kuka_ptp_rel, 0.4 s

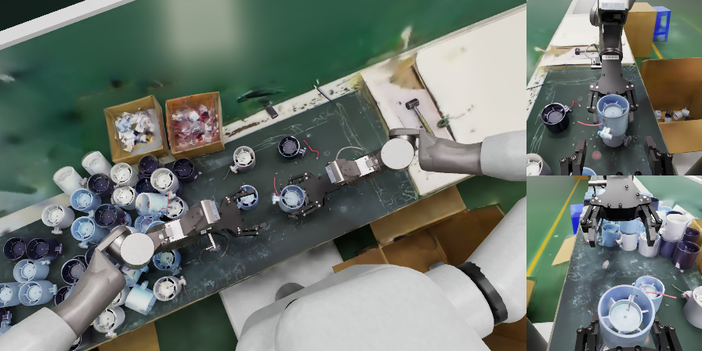R joints 67 72 -116 -110 45 -23 27, 265 -76 107, 5 93 -37, 100 -6 0, 56. L joints -82 63 122 -116 -54 -16 -28, 270 14 167, -5 -94 -34, -100 6 0, 70. Camera 152 48 983, 21 -9 -97, -40 -91 0

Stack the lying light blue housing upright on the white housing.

R: PTP_REL {A1 -0.24, A2 0.56, A3 -0.54, A4 1.58, A5 -1.03, A6 -0.70, A7 0.87}
R: GRIP(39.7)
L: GRIP(70.2)
